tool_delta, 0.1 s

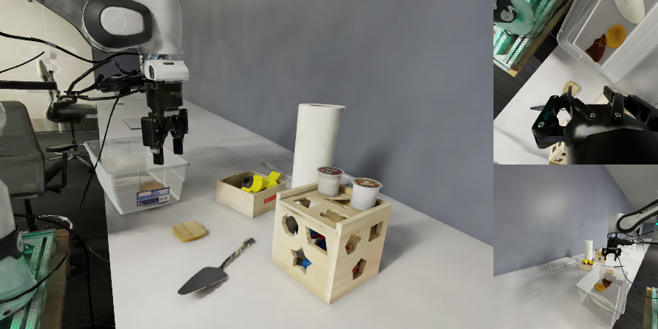R -165 209 659, 3 100 0, 31 -1 95, 76. Camera 359, 1 31 95, 100 -5 0

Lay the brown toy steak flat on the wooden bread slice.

R534518492500503527501
